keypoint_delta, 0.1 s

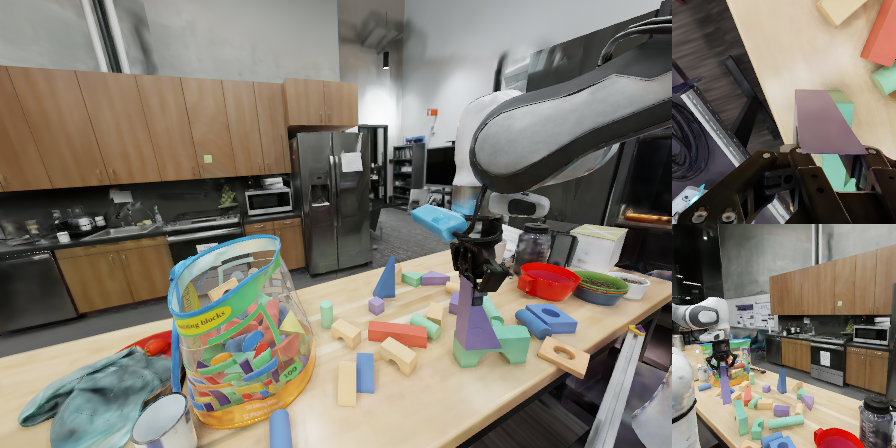R 244 265 377, 0 100 -1, 0 1 100, 29. Camera 475, -2 27 96, 100 7 0

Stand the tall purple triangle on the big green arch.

R546502516500501533499499475
